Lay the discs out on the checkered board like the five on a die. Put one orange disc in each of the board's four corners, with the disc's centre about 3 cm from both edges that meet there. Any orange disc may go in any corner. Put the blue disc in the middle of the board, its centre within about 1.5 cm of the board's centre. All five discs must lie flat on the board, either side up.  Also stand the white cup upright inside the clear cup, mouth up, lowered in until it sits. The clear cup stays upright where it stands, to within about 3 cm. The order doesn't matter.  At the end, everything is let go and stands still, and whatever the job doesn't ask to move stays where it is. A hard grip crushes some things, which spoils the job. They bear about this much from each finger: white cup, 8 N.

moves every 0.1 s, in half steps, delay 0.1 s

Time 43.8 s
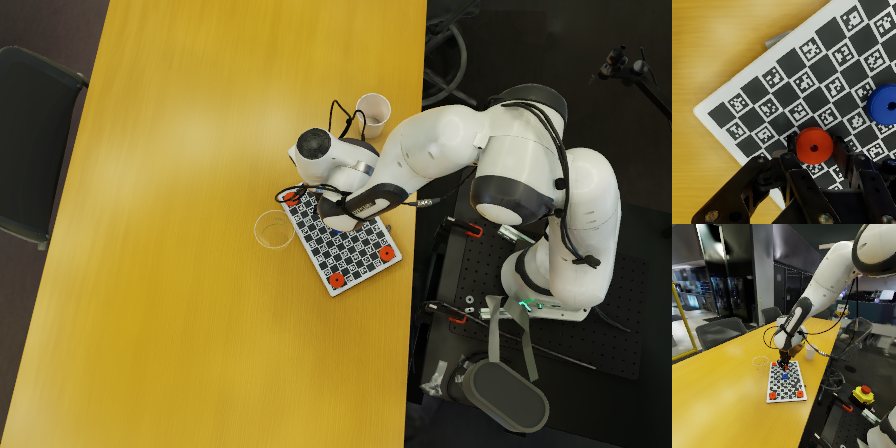C573 R496848375506600503485504401036e572702342

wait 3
R502474501
R500450504
R518434545
R537430585
R551464605
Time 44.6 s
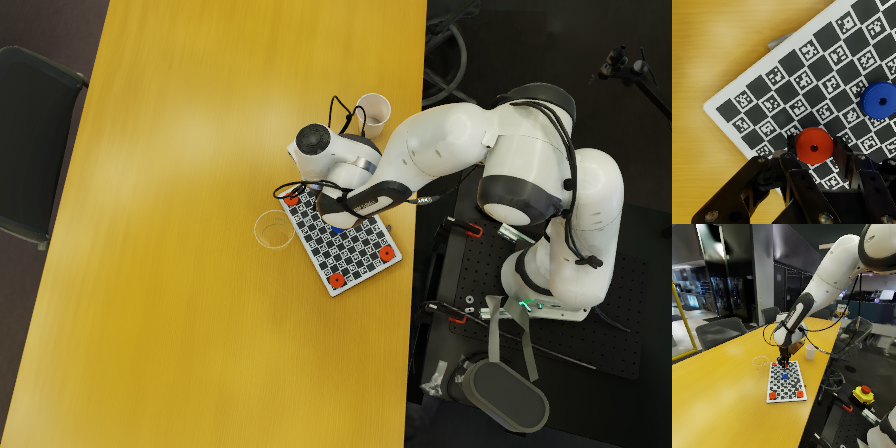C573 R497841379506600503484504401036e575700343

R558500609
R545534576
R529552541
R507554517
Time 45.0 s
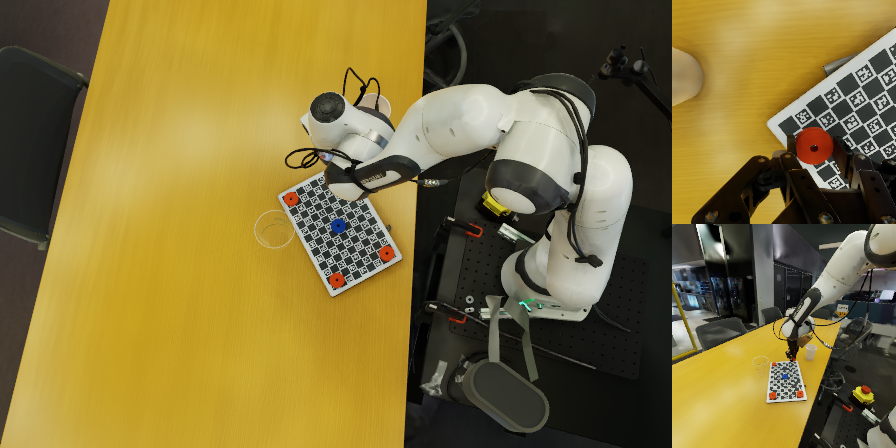C573 R505841392508600503483504402036e578698345

R495552506
R490538506
R489526508
R488518507
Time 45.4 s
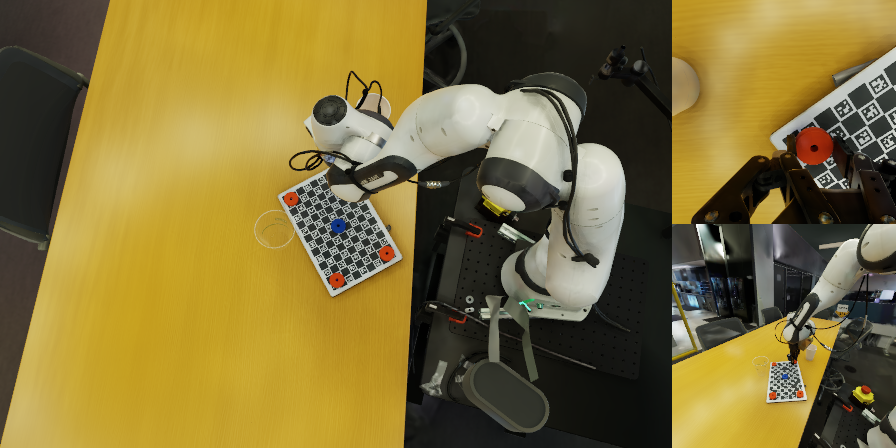C573 R506845392508600503484504401036e576700347

R488512507
R488512507
R488512507
R490512506
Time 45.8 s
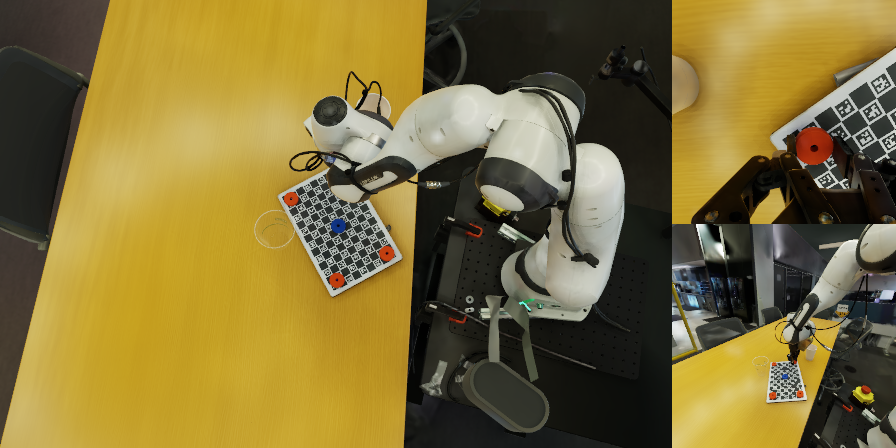C573 R506846392508600504485505401036e576701347

R493510505
R494508504
R496502505
R496500503
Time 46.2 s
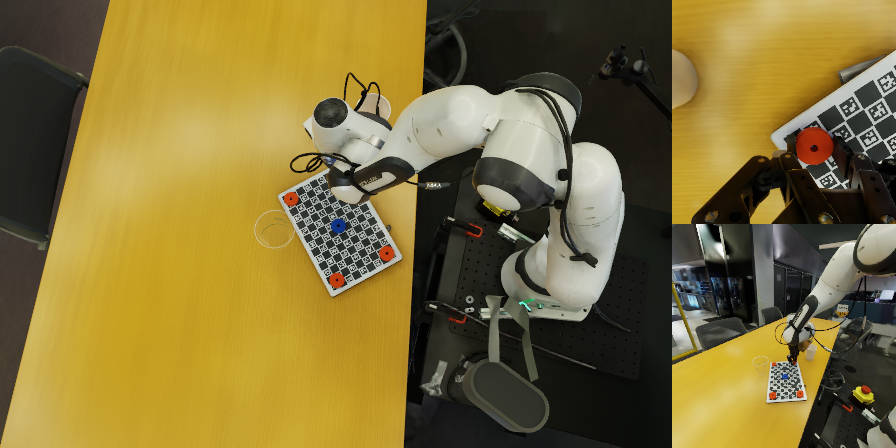C573 R505847393507600504486505401036e575701347

R497498501
hold
hold
hold
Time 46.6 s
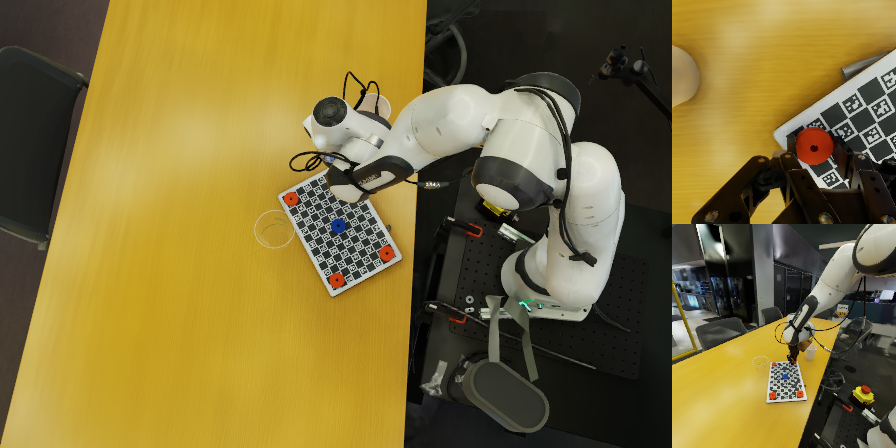C573 R505847393506600504485505401036e575701348

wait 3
R501500498500500500520
R503500499500500500520
R503500499500500500520
R503500499500500500512
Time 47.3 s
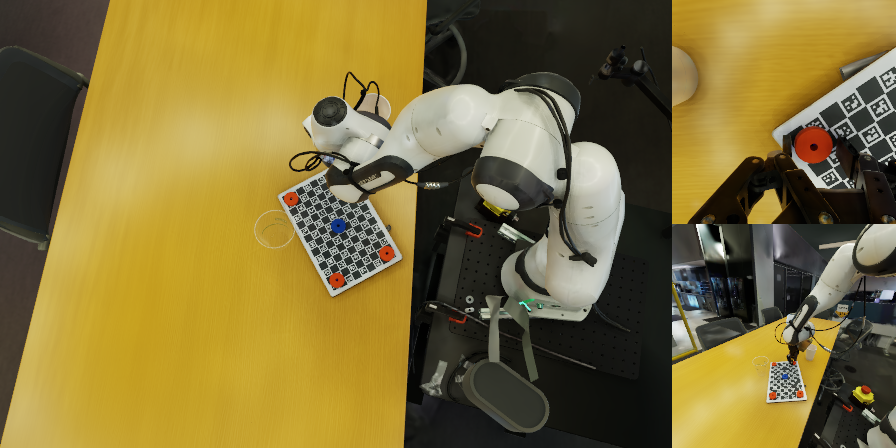C573 R505847393506600504485505401049e575701348

hold
hold
hold
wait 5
R498478499500500500460
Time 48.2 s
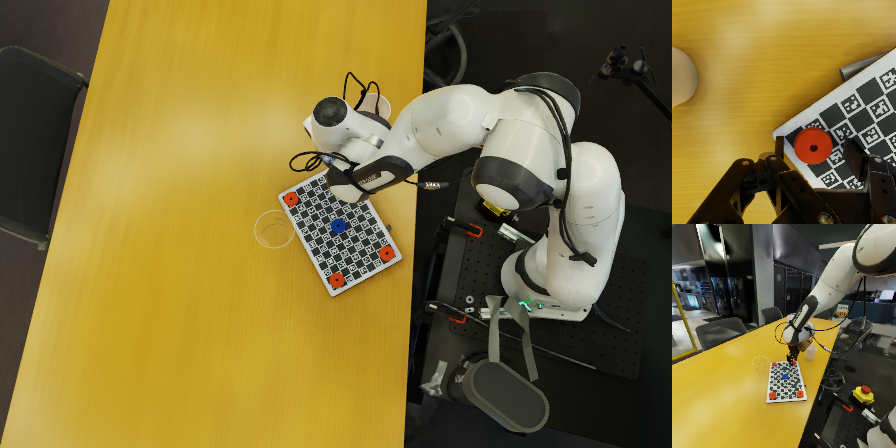C573 R505847393507600504485505401057e575701348

R496456498500500500460
R497418501506500501474
R502384501509500500484
R518356513513500500494
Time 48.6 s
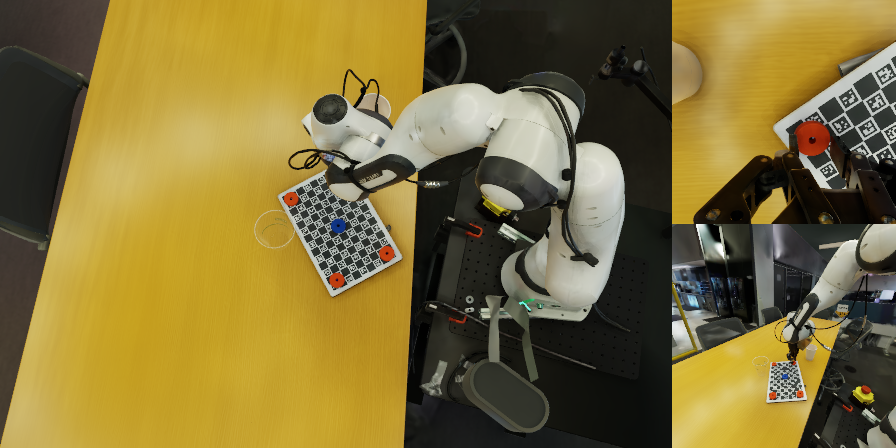C573 R503841393505600505486505401026e579699346

R535344524516502499500
R569372554519502498500
R597404579519504498500
R610446589519504498500
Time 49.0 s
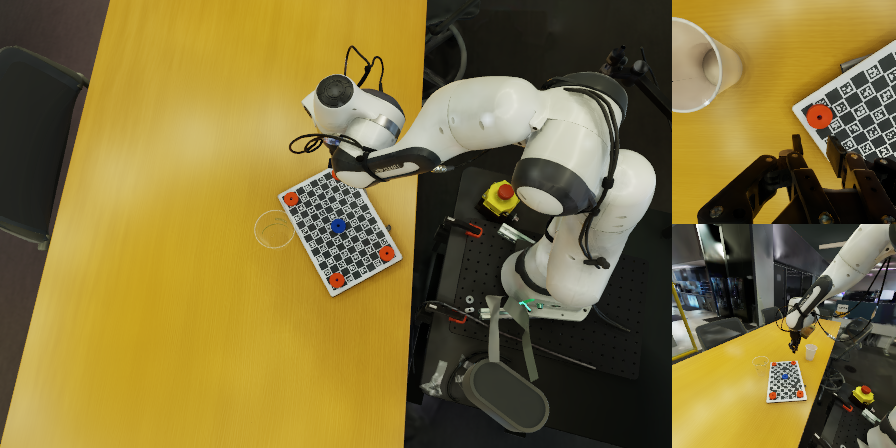C573 R507822400503599512487512402026e590692343

R611476592519504498500
R589490577518502500500
R565494563519500503500
R538494536514498503500
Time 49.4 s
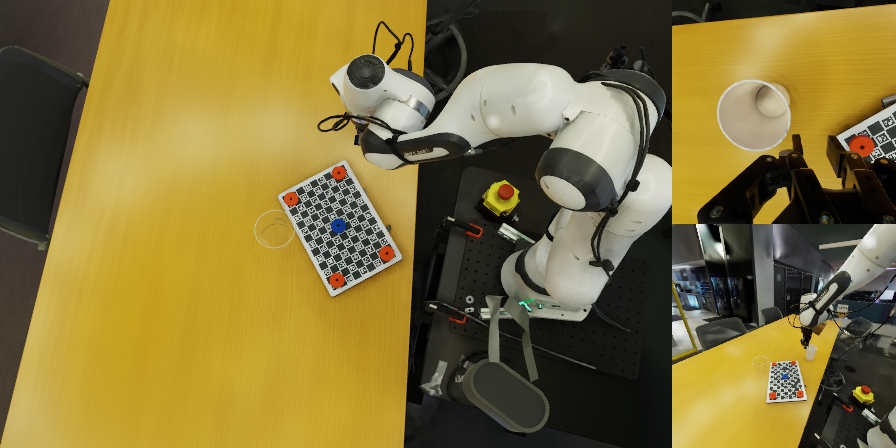C573 R522819413504598519485519403026e597689343

R518492518510498503500
R506490505508500502500
R502490505506500501500
R502490505506502501500
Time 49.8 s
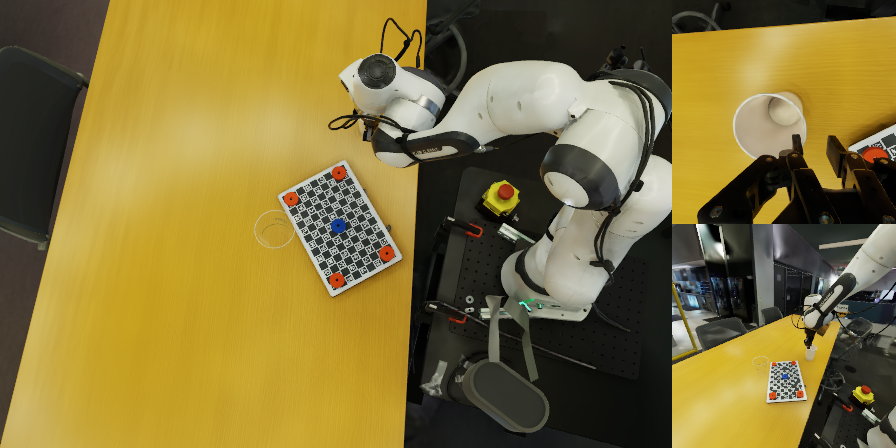C573 R524820415504598521486521403026e599689343

R502492505506502501500
R502492505
R501494503
R502498501
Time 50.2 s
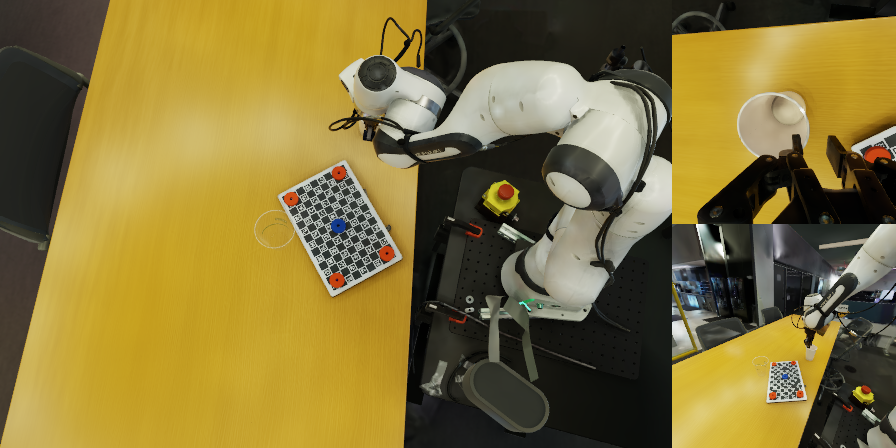C573 R524819415504597523486523404026e599688342

hold
hold
hold
hold
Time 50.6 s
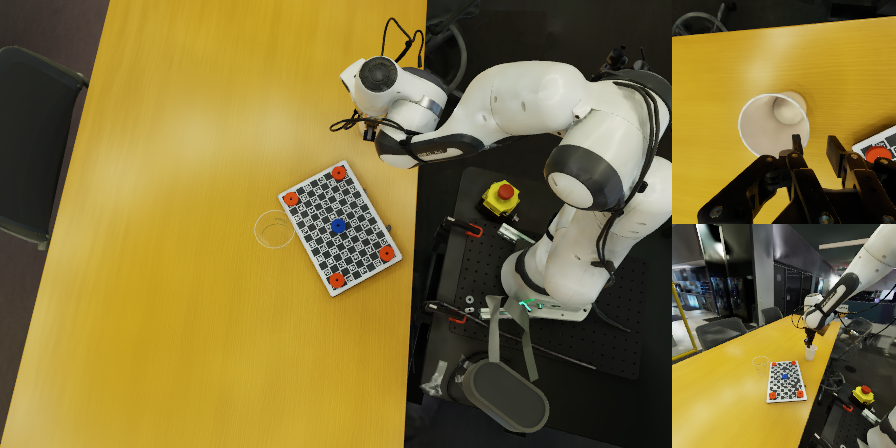C573 R524818415504597523485524404026e600688342

hold
R499522506
R499538511
R500552513
R499556515
R497546514
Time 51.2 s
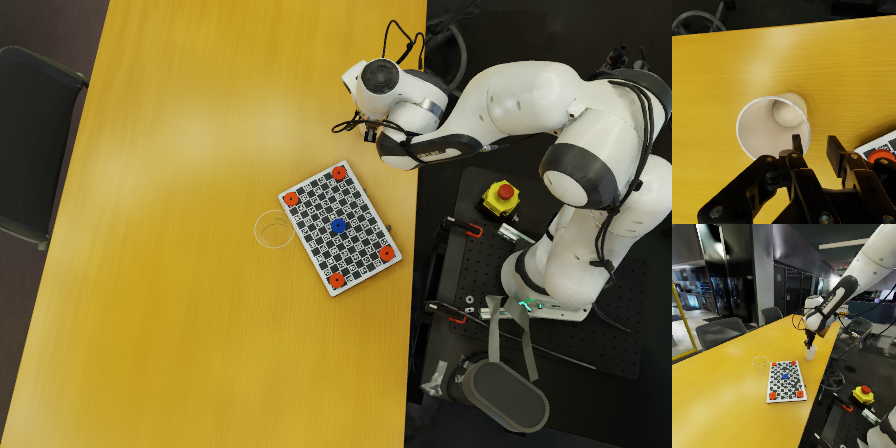C573 R525822416503597523485524404026e598689343

R497538514
R496532513
R495528515
R497528516
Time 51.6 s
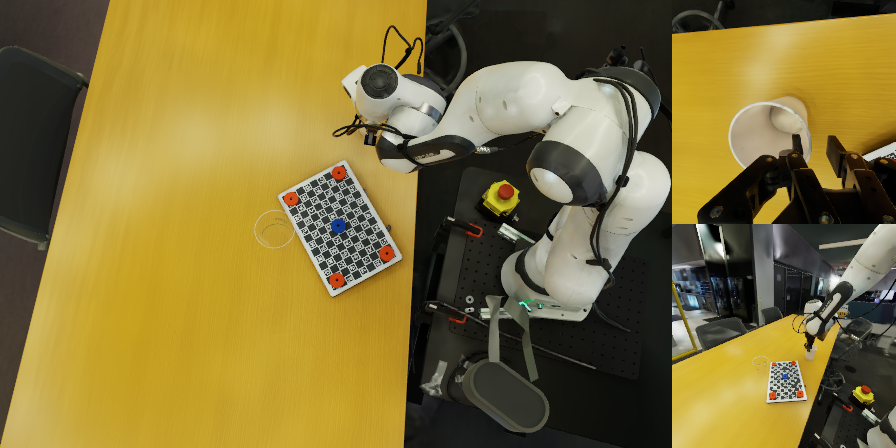C573 R525827416503597523485524404026e595690345

R497528516
R496528518
R496526518
R495520515
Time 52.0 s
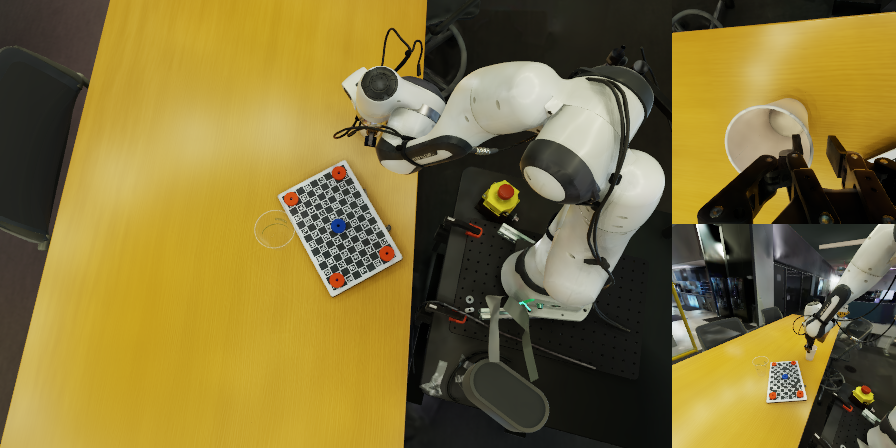C573 R525830417503597523486524404026e593691346

R493514514
R493510514
R493508514
R493508514
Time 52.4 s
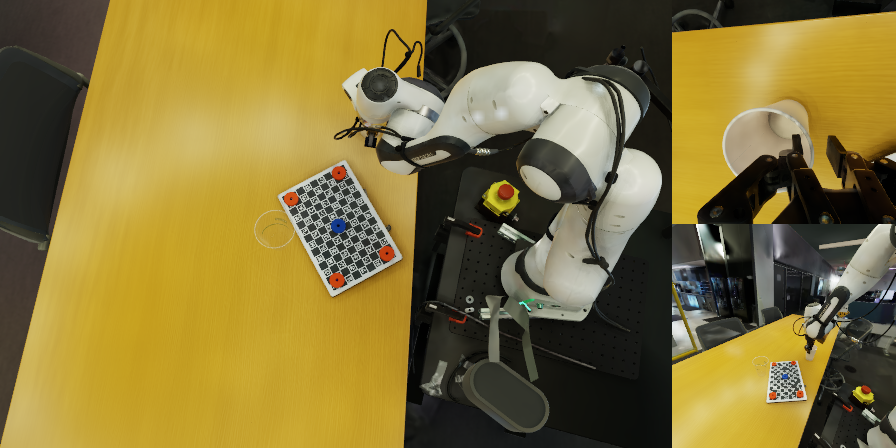C573 R525831417503597523486524404026e592692346

R492508512
R494508508
R495506502
R496502498
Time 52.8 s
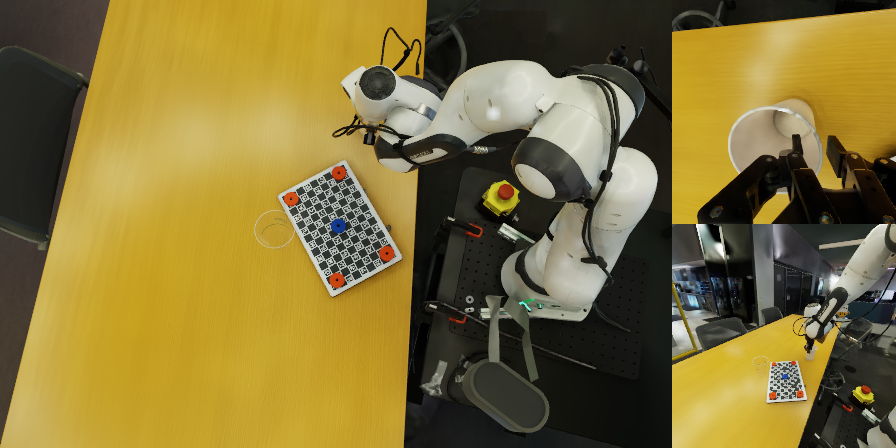C573 R525832419504597524485524404026e590693347

R497500496
R500498496
R500498496
R502498496
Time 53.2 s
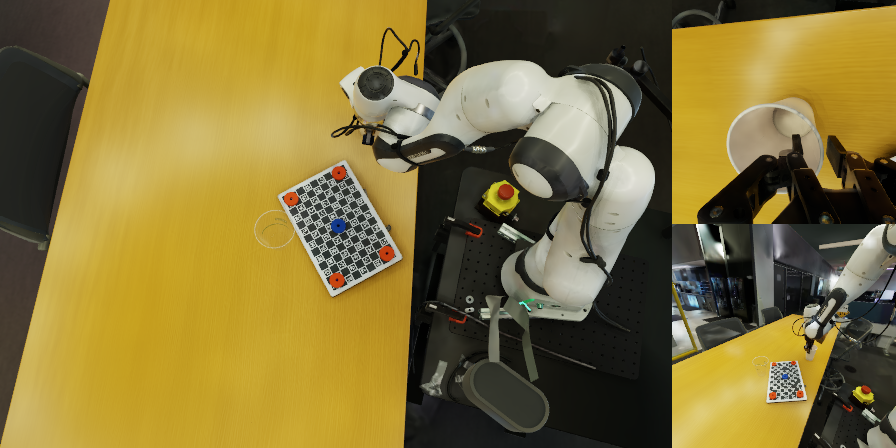C573 R524832419504597524485524404026e590693348

R502496496
R504496497
R504496497
R504496497
R504496497
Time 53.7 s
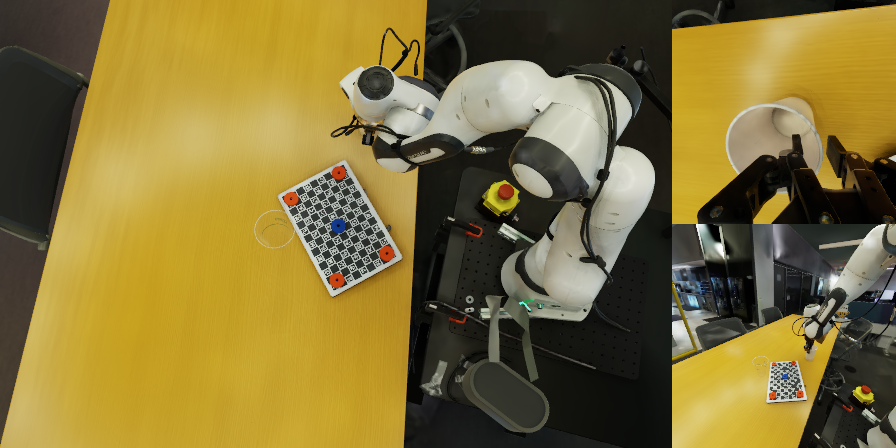C573 R524832419504597524485524404026e590693348

R504496497500500500481
R504498497500500500481
R504498497500500500485
R504498497500500500495
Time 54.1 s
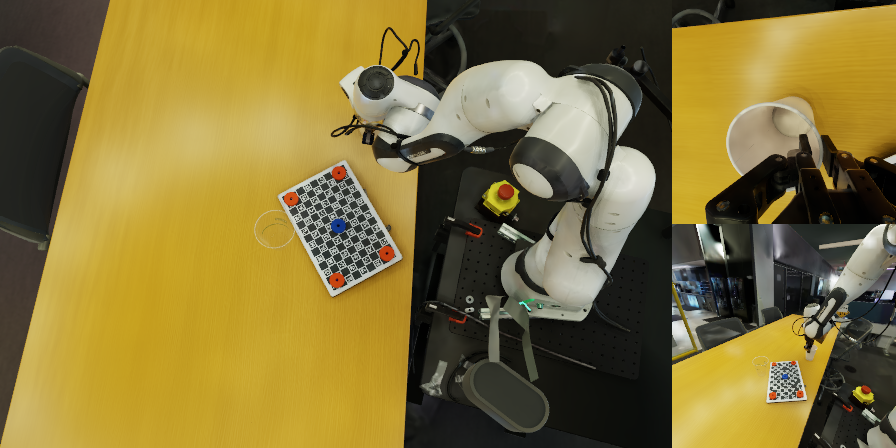C573 R524832419504597524485524404007e590693348

R504500497
R504500497
hold
hold
